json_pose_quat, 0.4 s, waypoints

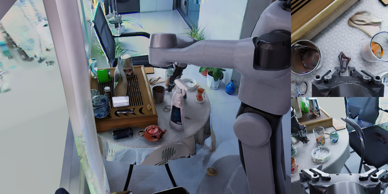R 296 -322 150, 77 23 -59, 28 -96 -1, 101. L 479 -56 28, 26 1 -97, 4 -100 0, 20. Camera -102 963 867, 47 -64 -61, -81 -59 -1
{"right": {"position": [0.296, -0.322, 0.150], "rotation": [0.068, -0.883, -0.124, -0.448], "gripper": 0.101}, "left": {"position": [0.479, -0.056, 0.028], "rotation": [0.003, -0.991, -0.022, -0.130], "gripper": 0.020}}

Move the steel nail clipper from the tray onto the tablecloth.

{"left": {"position": [0.481, -0.057, 0.017], "rotation": [0.001, -0.991, -0.024, -0.132], "gripper": 0.000}}
